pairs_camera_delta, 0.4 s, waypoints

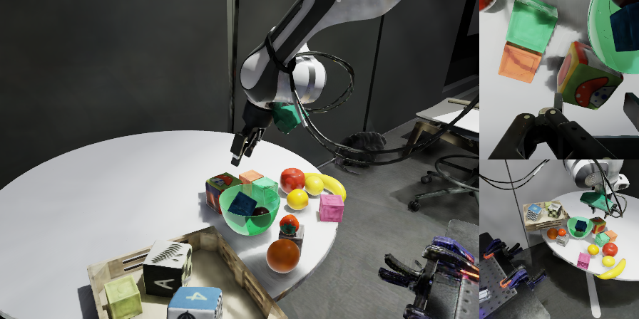R 5 -3 961, -30 80 52, -47 35 -81, 67. Camera 566, 0 -90 -44

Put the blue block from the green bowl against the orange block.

position x=+46 y=+58 z=-84 rotation rx=+4.8 ry=-11.1 rz=+0.2 grip=-1
